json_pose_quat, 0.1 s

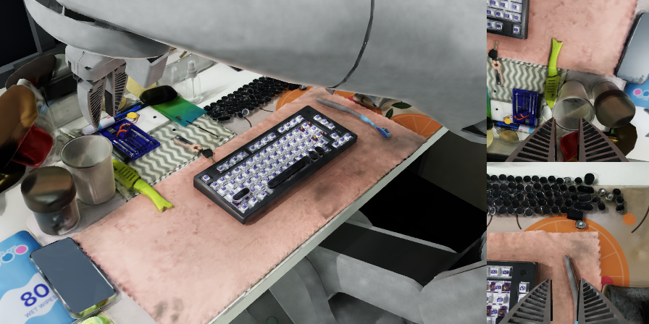R 526 -195 76, 26 3 -97, 11 -99 0, 34. L 590 315 200, 31 5 -95, -27 96 -3, 29. Camera -95 594 723, 57 -48 -67, -64 -77 0
{"right": {"position": [0.526, -0.195, 0.076], "rotation": [0.009, -0.990, -0.054, -0.130], "gripper": 0.034}, "left": {"position": [0.590, 0.315, 0.200], "rotation": [0.159, -0.135, 0.978, 0.005], "gripper": 0.029}}

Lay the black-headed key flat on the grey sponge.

{"right": {"position": [0.531, -0.180, 0.076], "rotation": [0.010, -0.989, -0.066, -0.130], "gripper": 0.036}, "left": {"gripper": 0.030}}
